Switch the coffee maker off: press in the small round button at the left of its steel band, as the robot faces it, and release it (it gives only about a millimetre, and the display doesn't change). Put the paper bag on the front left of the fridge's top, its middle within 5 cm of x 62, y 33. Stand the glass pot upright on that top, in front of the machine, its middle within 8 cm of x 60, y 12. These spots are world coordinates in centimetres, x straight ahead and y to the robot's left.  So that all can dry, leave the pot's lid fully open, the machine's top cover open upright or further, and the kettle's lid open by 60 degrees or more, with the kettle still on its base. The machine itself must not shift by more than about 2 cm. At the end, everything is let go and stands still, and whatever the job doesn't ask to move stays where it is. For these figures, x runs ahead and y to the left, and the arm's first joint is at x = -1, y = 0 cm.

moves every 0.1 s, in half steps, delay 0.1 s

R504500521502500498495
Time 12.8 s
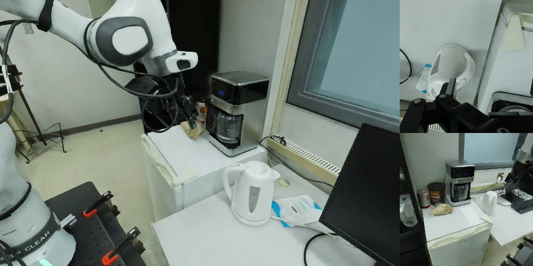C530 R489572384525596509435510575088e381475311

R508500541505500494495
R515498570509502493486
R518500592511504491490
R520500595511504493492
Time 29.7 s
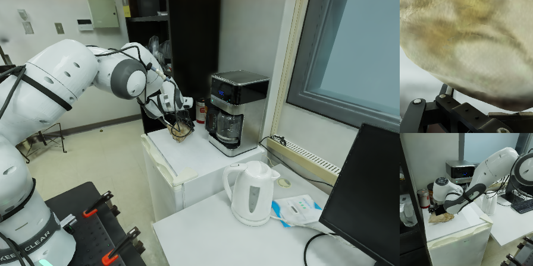C530 R482641507530592526435499576088e436529390

R403484427
R413470432
R424458438
R449420450
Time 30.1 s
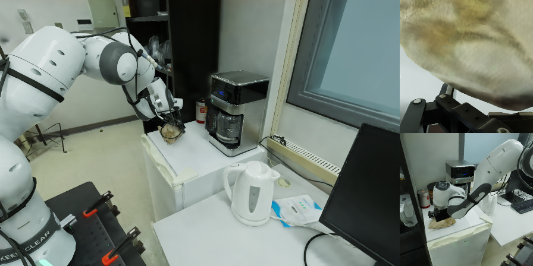C530 R470641502530592526435500576088e432520389

R472390461
R487382468
R489390467
R484428464
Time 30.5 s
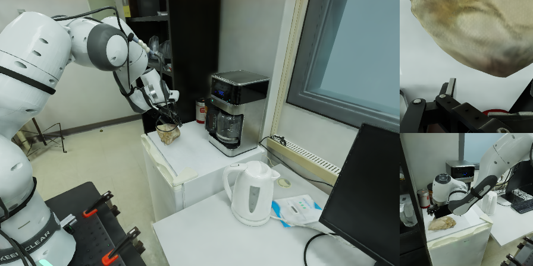C530 R467627501532591528436499577088e429511385

R482464464496498504500
R479490466494496503500
R479502470496496504500
R481502472496496504500
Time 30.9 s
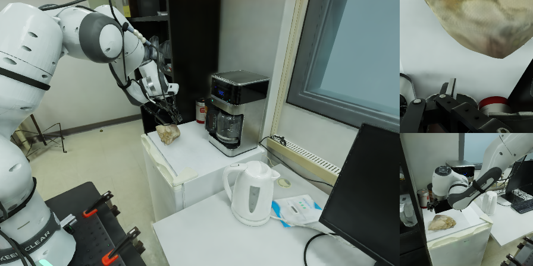C530 R468620500532591527436500577088e428507382

R482498476
R486494478
R492492483
R495494489
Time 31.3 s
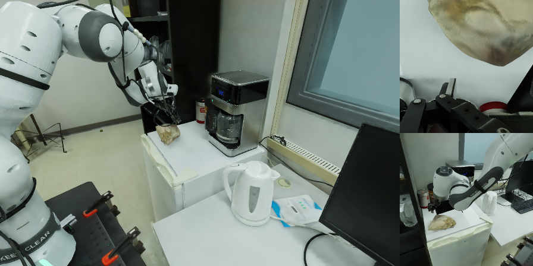C530 R466621497531592526435500576088e428506381

R496496496
hold
hold
R502504504
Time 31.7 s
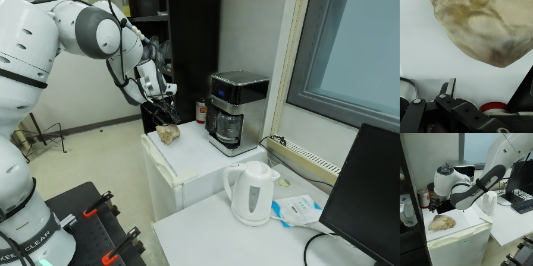C530 R465620496530592526435500576088e428504380

R502504504
R502504504
R502504504
R502504504
R502504504
R502504504
R502504504
R502504504
R502502504
R502502504
R503500506
R503500506
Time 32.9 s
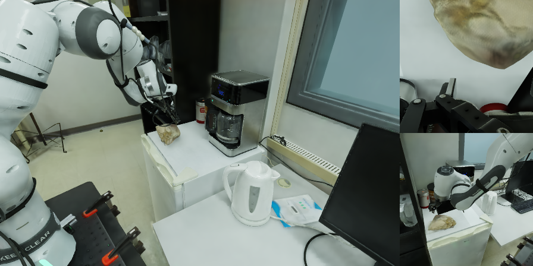C530 R465620496530592526435500576088e428504380

R503498506
R502500504
R512492497500508496500
R521486490503514494500
R539474478503526488496
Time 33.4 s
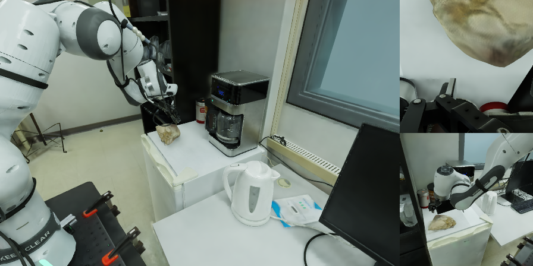C530 R465620496530592526435500576088e428504380

R550464467504536484500
R561450458504542478493
R565440453505546476500
R568434449505548476494
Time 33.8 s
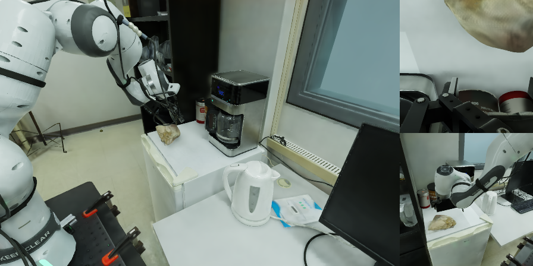C530 R472619494538590523446501584084e426504380

R568434447506548477500
R568436447507548475494
R568438447507550475500
R566440447507548475493
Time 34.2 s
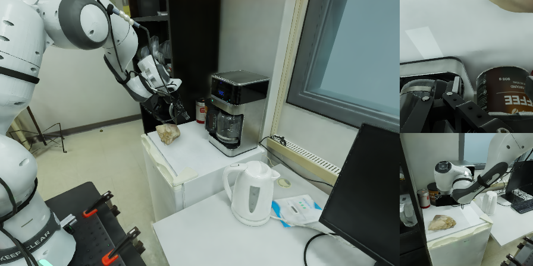C530 R484610488552584513470504595076e422501379

R561444452506546477500
R548454461506534481500
R542458466504530484500
R535464470504526484500
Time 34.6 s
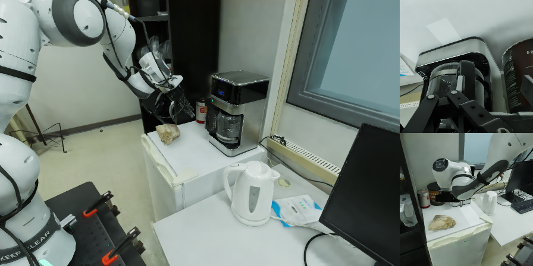C530 R492604482561579503490503599070e420500380

R533466471503524486500
R529470475503522486500
R522474478503518488500
R520478482503516488500
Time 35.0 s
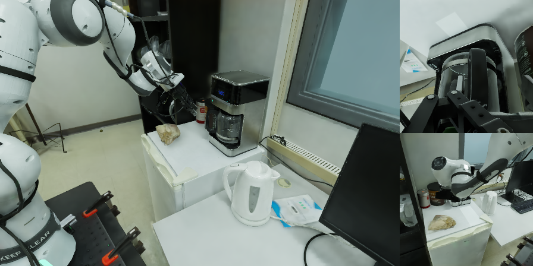C530 R497601479564576498501502600070e419500380

R520480484503514490500
R520480484501514490500
R520480484501514490500
R518482486501512490500
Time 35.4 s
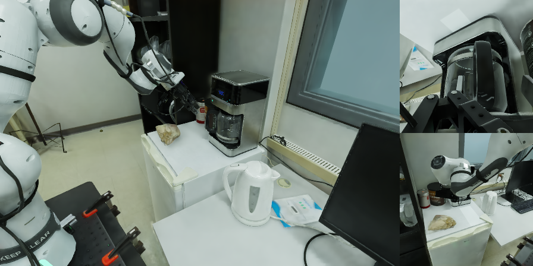C530 R499599478566575494507502600070e419500380

R513488489501508492500
R509492491501506492500
R509494493501504494500
R507494493501504494500
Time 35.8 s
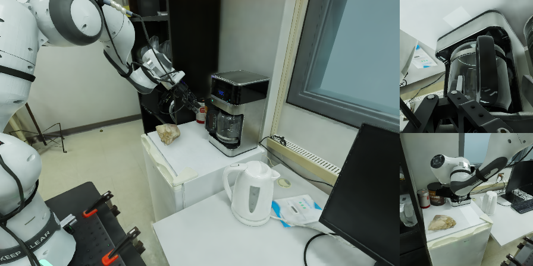C530 R500598477567574493509501600070e419500380

R507496493501504494500
R507496493501504494500
R505496494501504494500
R502498496
hold
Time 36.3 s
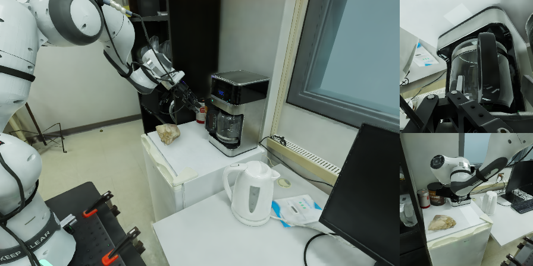C530 R501597476568573492511501599070e418500380

hold
hold
hold
hold
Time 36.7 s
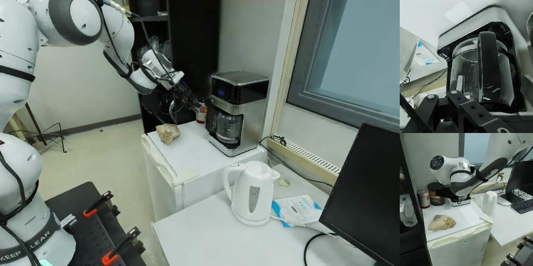C530 R501597476569572492511501599070e418500380

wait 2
R512512499
R524524499
R534534500500502500500
R538538504
R535536512
R529528515
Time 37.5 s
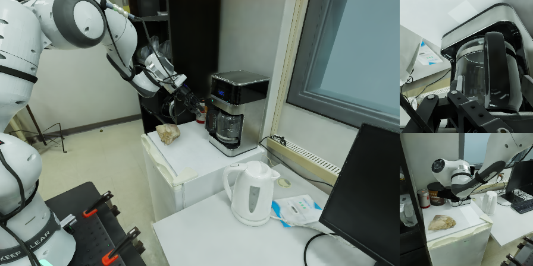C530 R504601474569571489513503599070e419502382

R524522517
R522518516506500503500
R522516516506500503500
R522516516506500503500
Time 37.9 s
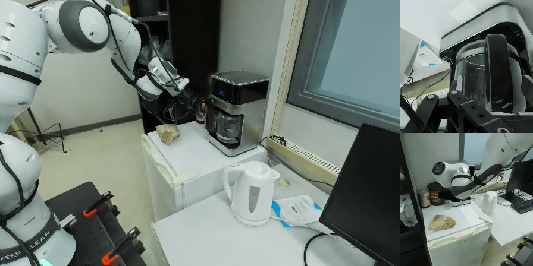C530 R507604474569571488514503599070e421504383

R523518514506498503500
R519518514506498503500
R515514514506498503460
R510510515506498503460
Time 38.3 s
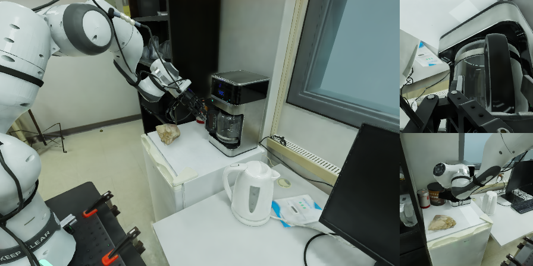C530 R509606474569571488515503599069e422506384

R508506515506498503460
R508504515506498503460
R506504515506498503460
R507504513504498502461
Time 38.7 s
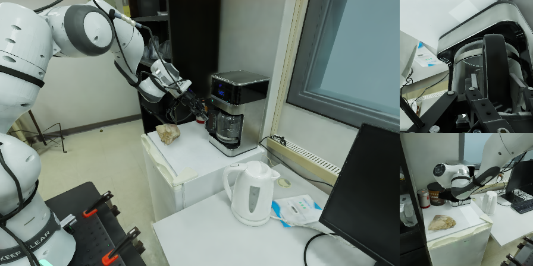C530 R510606474569571488515502599036e422506384

R507506509504498502470
R505506507502498502473
R505506507502498502473
R505506507502498502473
R504506504
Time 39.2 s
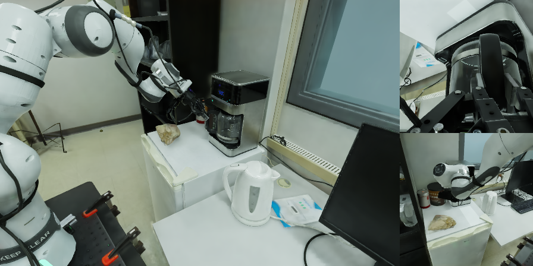C530 R510606475569571489514501599028e422507384

R504506504
R502506502
R500506502
R498506500
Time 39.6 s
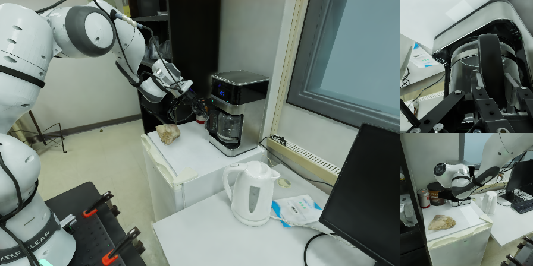C530 R511606476569571490514500599028e423507384

R498506500
R496506500
R496506500
R496506500
R496506500
R496506500
R496506500
R488500495
R479492490
R464492480
R449490470
R430488456
R411488444
R398488435
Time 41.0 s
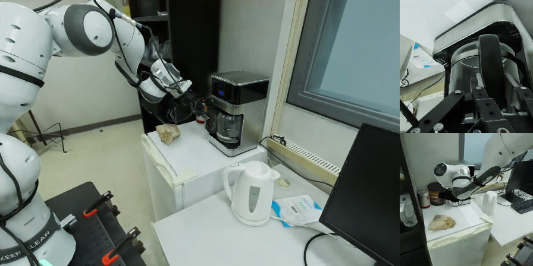C530 R509606475569572491513500599028e422505384

R393486426
R390482420
R387482412
R383480407
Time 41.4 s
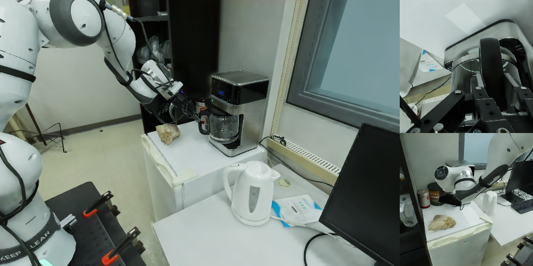C530 R498607470569572491513500599028e418500380

R385478405
R403476413
R407474412
R407474410
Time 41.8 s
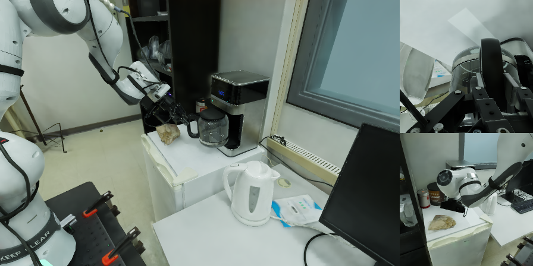C530 R486608464568573491513500599028e413494376

R420472417
R418482417498492496490
R418488415498484496490
R432488424501482494490
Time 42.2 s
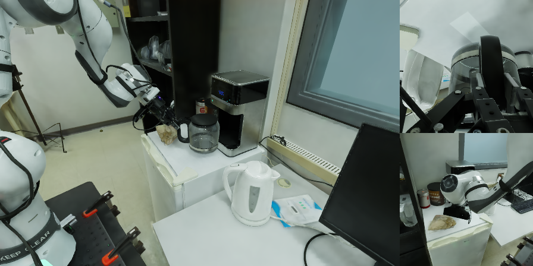C530 R474610456567574492511501599028e409489370

R437490427501480494490
R441494431500478496490
R442498438502478498490
R446500442502480498490
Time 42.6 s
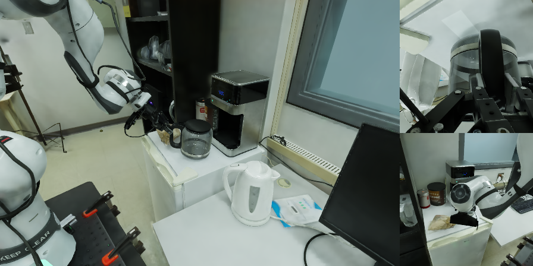C530 R468612451569573498501501600028e407485366

R455496449502486498490
R458494455502488498490
R462492460502490500490
R466492462502492500490
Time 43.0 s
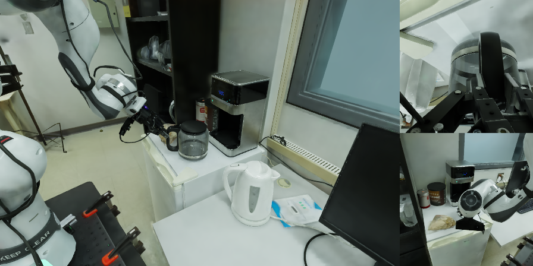C530 R463615447569572505492501600028e407483363

R466490464502492498490
R468490464502492498490
R468490464502492498490
R469488467502492498490
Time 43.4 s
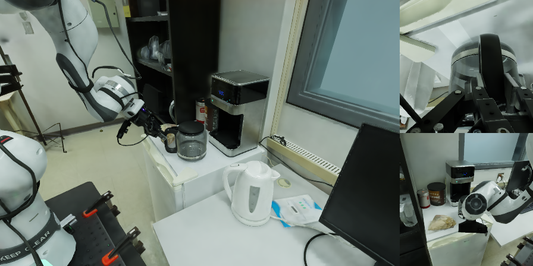C530 R460617445568573507488502599028e406483362

R473486471502494498490
R477486471
R479486474
R481486474
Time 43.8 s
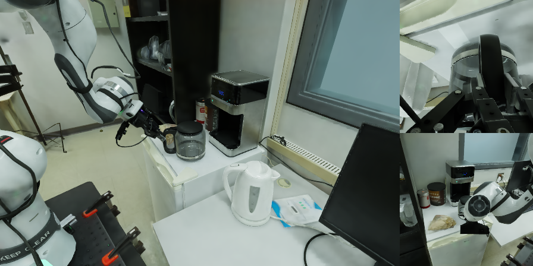C530 R459617444568573509485502599028e406482361

R481486474
R481486474
R484486476
R492486481
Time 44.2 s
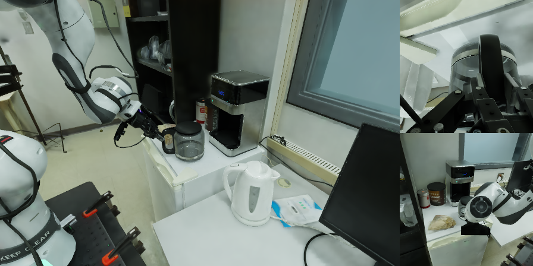C530 R457617443568573510484501599028e405482360

R501486490
R508488497
R512490503
R512492505
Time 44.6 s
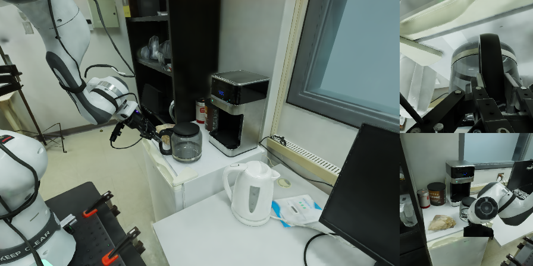C530 R455616440568573510484501599028e405480357

R509494507
R507496507
R505498507
R503498506
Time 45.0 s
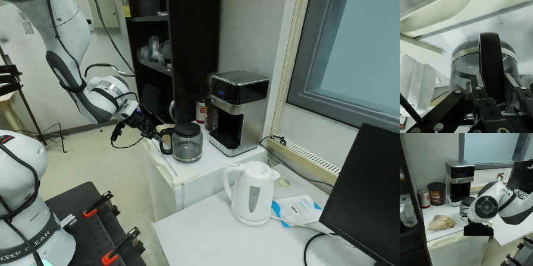C530 R456615440568573510485500599028e405480357

R503500506
R501506506
R502512504
R500520504
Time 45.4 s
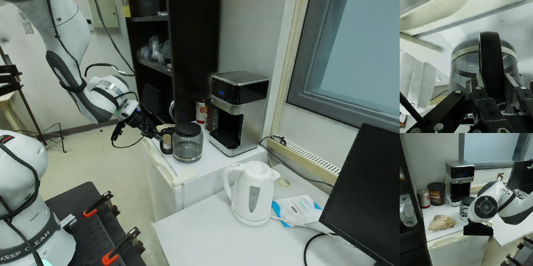C530 R457615440569572510485500599028e405480357

R500524504
R500530504
R500534504
R498538504
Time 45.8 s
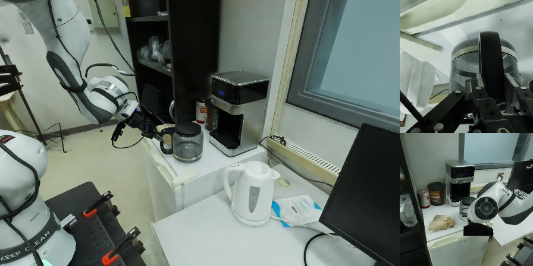C530 R457615441569571511484501599028e405480357

R498542502
R496544500
R496548500
R496548498
